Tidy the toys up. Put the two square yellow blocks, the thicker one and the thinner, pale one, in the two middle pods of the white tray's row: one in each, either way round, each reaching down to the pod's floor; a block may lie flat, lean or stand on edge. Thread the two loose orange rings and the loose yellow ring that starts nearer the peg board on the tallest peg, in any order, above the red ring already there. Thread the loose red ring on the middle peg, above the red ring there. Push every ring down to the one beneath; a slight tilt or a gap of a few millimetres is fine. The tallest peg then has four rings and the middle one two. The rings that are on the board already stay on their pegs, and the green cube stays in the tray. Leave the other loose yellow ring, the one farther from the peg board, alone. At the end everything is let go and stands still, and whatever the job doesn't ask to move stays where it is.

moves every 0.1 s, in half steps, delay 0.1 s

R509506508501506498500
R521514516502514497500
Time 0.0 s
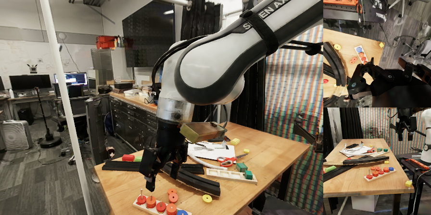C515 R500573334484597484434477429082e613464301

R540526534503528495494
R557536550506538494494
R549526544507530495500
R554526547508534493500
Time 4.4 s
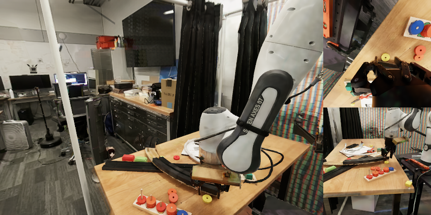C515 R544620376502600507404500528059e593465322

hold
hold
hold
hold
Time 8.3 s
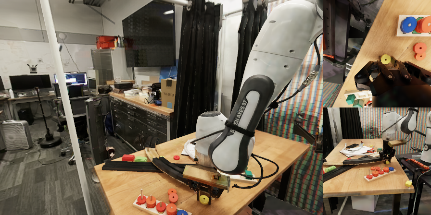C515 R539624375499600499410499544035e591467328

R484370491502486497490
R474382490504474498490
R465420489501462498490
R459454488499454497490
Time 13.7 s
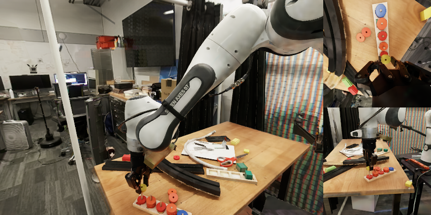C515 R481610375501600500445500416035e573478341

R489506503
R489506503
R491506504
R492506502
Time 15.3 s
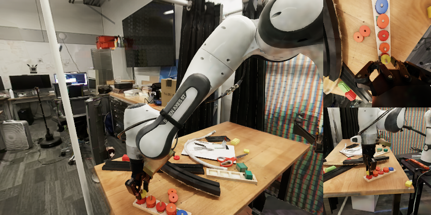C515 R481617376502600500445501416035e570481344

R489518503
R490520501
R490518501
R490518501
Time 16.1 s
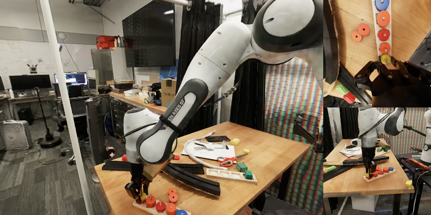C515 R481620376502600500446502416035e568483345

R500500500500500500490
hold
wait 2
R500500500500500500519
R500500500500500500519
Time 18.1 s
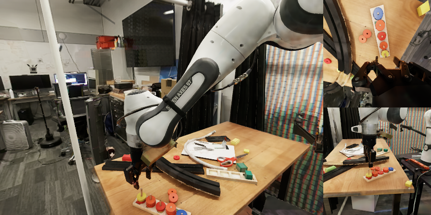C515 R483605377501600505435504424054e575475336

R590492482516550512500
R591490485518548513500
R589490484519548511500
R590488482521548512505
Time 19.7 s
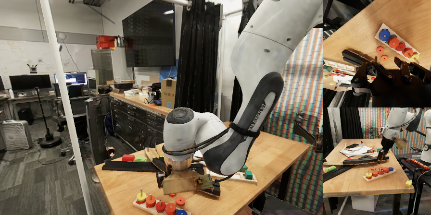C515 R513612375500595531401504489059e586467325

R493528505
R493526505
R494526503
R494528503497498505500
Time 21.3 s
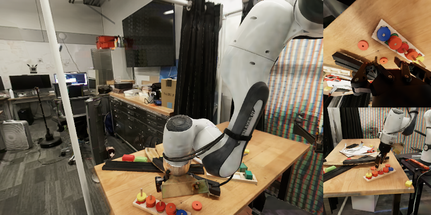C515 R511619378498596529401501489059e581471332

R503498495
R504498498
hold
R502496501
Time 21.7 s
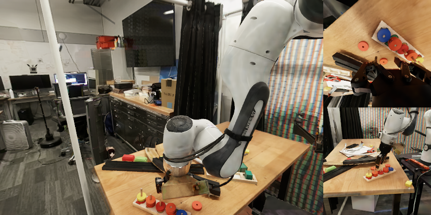C515 R511620377498596529401501489059e581471332

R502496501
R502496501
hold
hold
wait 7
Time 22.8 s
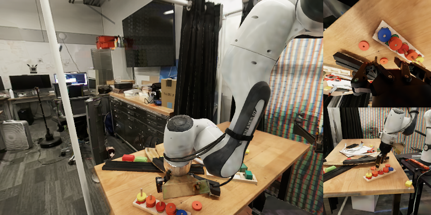C515 R511619377498596529401502489059e582470332

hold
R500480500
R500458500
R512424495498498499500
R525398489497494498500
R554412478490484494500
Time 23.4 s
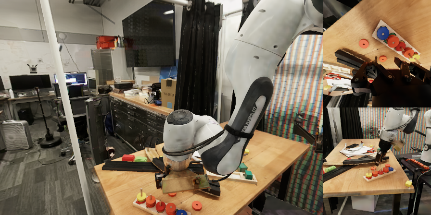C515 R511616378497596528401501488059e583469330

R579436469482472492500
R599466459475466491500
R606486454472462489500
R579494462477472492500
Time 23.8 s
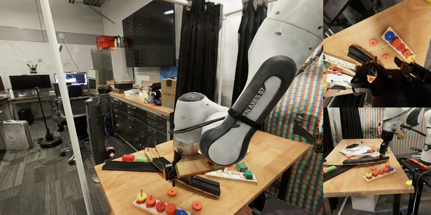C515 R520605375497598518403501475059e594464316

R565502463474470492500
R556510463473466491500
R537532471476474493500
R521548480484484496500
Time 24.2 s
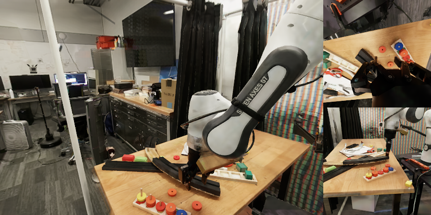C515 R531606371498600506409501460059e600464311

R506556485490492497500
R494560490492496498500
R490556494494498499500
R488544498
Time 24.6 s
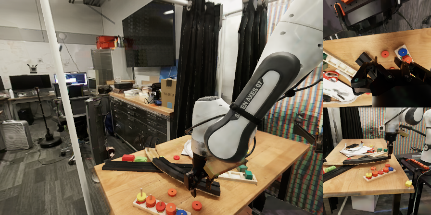C515 R535610370500600502411501455059e598464314

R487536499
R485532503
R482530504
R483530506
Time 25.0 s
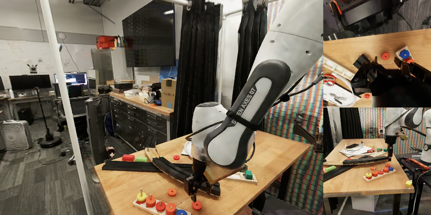C515 R535615369499600501411500455059e594465318

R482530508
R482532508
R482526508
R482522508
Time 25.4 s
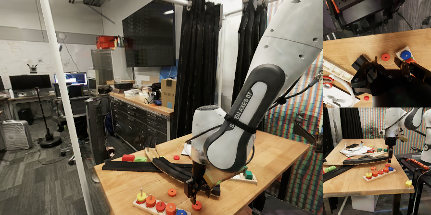C515 R534618369499600501411500455059e592465320

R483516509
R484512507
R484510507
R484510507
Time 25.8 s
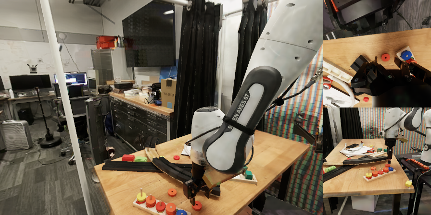C515 R534619369499600501411499455059e591466322

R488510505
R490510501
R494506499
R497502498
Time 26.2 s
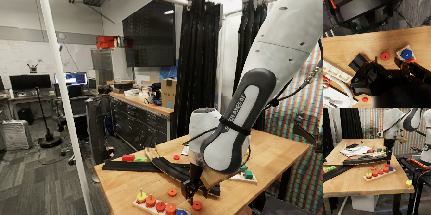C515 R532620370500600500411500454059e589466324

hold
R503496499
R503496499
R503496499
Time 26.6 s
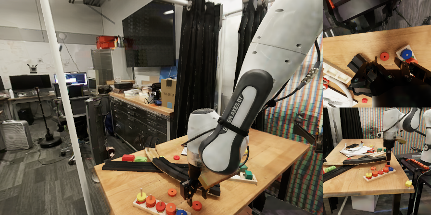C515 R532621370500600500411500455059e588467324

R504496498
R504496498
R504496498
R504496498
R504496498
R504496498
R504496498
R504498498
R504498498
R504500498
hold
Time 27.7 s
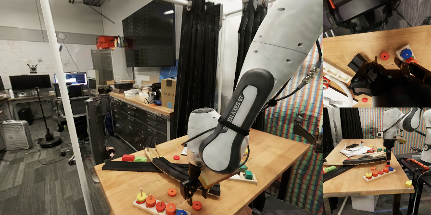C515 R532620370500600500411500455059e589467324

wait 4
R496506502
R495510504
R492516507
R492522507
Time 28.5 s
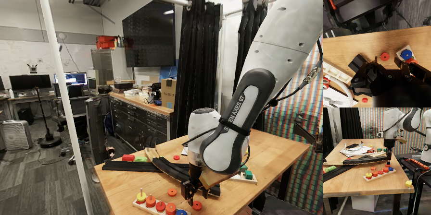C515 R532620370500600500411500454059e589467324

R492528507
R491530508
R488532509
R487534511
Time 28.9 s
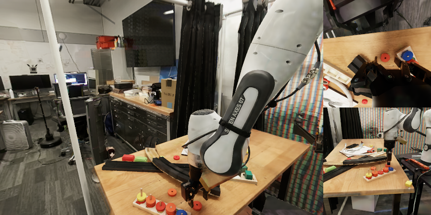C515 R533622369501600500411501454059e588467325

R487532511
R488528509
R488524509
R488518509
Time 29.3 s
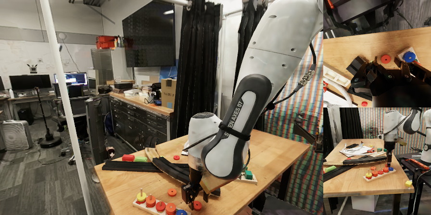C515 R533624369501600500411501454059e587468327

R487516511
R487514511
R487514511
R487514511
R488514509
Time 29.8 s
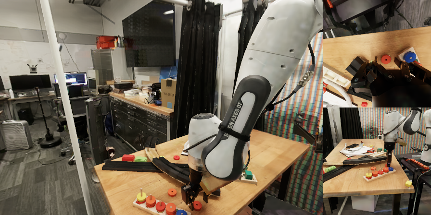C515 R533625370501600500411501454059e586468327

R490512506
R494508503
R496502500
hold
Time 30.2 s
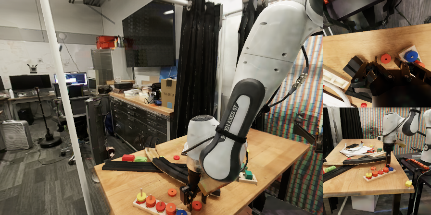C515 R532627371500600500411500455059e584469329

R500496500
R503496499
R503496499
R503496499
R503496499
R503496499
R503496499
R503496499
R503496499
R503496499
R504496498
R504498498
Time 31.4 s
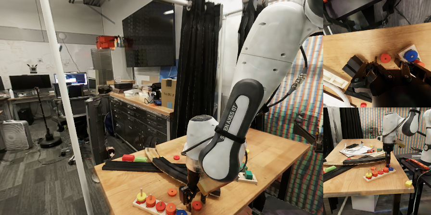C515 R531627371500600500411500455059e584469330

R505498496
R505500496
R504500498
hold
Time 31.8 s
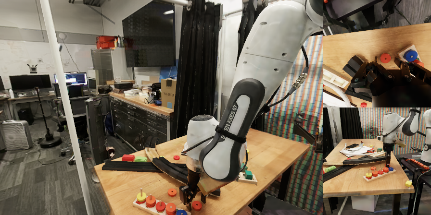C515 R531626371500600500411500455059e584469329

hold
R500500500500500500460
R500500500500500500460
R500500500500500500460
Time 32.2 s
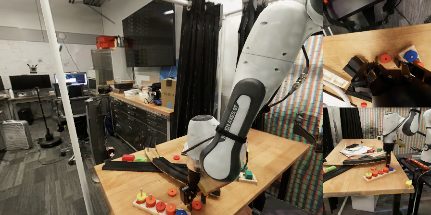C515 R532626371500600500411500455056e584469329

R500500500500500500460
R500500500500500500463
R500500500500500500464
R500500500500500500464
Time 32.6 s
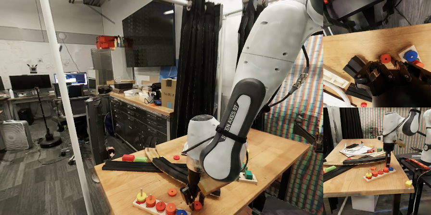C515 R532626371500600500411500455036e584469329

R500480500500500500464
R500462500
R500422500
R499388497
R475376500499492502490
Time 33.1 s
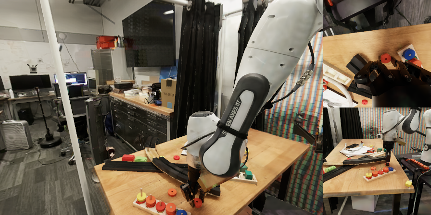C515 R532621371501600501411501455036e588467325

R450376499498484503490
R424412501498476503490
R404452503496472502490
R396486505495468502490
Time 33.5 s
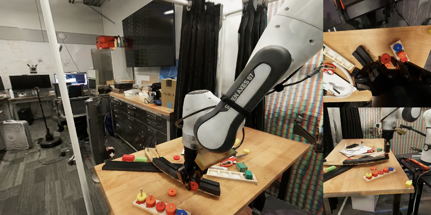C515 R527604372500600503414501449036e597464315

R389506509494468499490
R384516515492466498490
R382520518492466498490
R380522522492466498490
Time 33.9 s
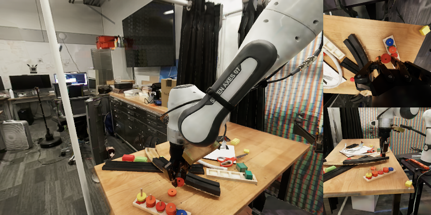C515 R513601372499600503423501436036e592465318

R380520522495464497490
R383520521495466497490
R388522519495466497490
R399524516495470497490
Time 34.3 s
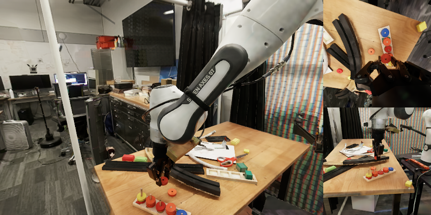C515 R499601375499600502434501425036e584468324

R418524515497476498490
R433528513497484498490
R444530510497490498490
R458526506497492498490
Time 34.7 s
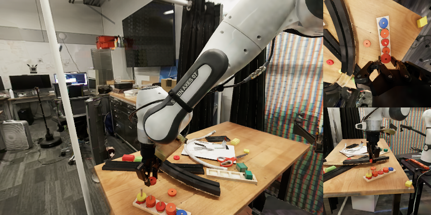C515 R489603376499600502442501418036e577471329

R460528505497494498490
R464528503497496498490
R464528503
R469526503
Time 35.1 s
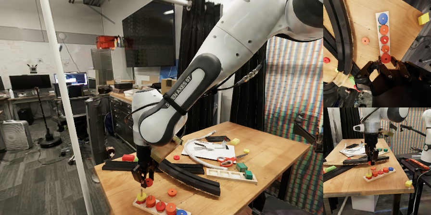C515 R486605376500600501444501417036e574473331

R469526503
R469526501
R467526502
R469526501
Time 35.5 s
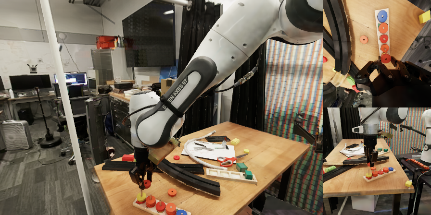C515 R484606376500600501444501417036e573474332

R473522503
R476520502
R479516504
R480516503
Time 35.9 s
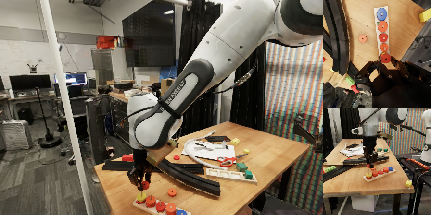C515 R483607376500600501445501417036e571475333

R480516503
R481516501
R483514502
R488510500
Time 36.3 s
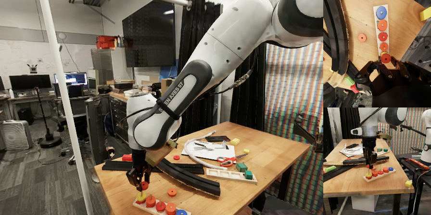C515 R482608376500600501444501417036e571476333

R493506501
hold
hold
R503496499
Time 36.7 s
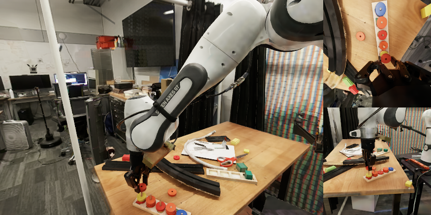C515 R480610377500600500444500417036e569477334

R504496500
R504496500
R504496500
R504496500
R504496500
R504496500
R504496500
R504496500
R504496500
R504498500
R504500498
R504500498
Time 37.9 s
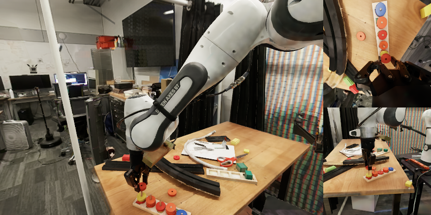C515 R480609377500600500444500417036e569477334

R504502498
R504502498
hold
hold
hold
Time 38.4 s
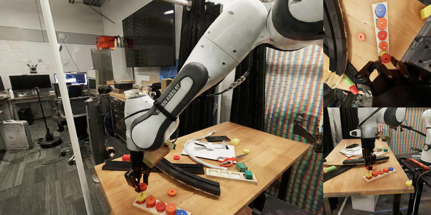C515 R481609376501600500444500417036e569477334

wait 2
R496502502
R495504502
R495506502
R494508503
R492510502
R489512503
R487512502
R486514504
R484516505
R484516505
R483518506
R483518506
R485522506
R486526504
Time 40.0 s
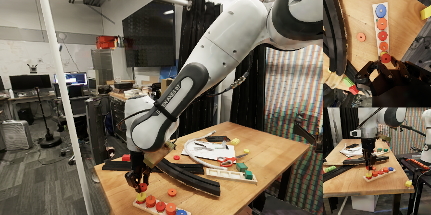C515 R481610376501600500445501417036e569477334

R488530505
R488534505
R488540505
R488542505
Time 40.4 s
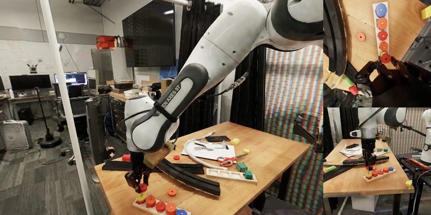C515 R481610376501600500445501417036e569477334

R488548505
R488554505
R500500500500500500490
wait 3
R509488500
R518476501
R513480501
R509488500
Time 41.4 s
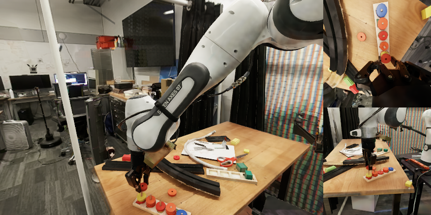C515 R481609377500600501445501417036e569477334

R499500497
R493510496
R489514496
R488516498
R488514498
R488514498
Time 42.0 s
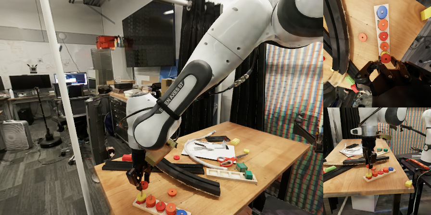C515 R482608377500600501445501417036e570476333

R487512499
R487512499
R487512499
R487510499
R487508499
R488504500
